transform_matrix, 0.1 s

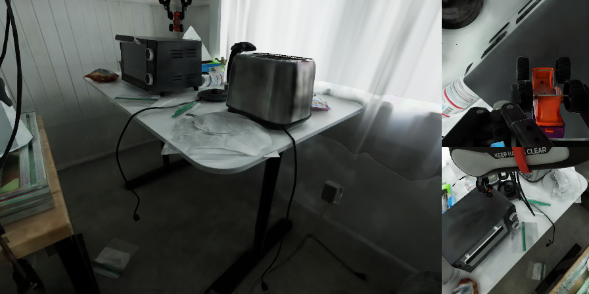R 590 201 288, 1 2 -100, -76 65 0, 52. Camera 119 -658 250, 56 67 -48, 78 -63 3
matrix: -0.655 -0.756 0.011 0.590 -0.756 0.655 0.017 0.201 -0.020 0.003 -1.000 0.288; gripper: 0.052

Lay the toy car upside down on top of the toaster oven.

matrix: -0.633 -0.774 -0.002 0.594 -0.774 0.633 -0.004 0.210 0.004 -0.001 -1.000 0.287; gripper: 0.012
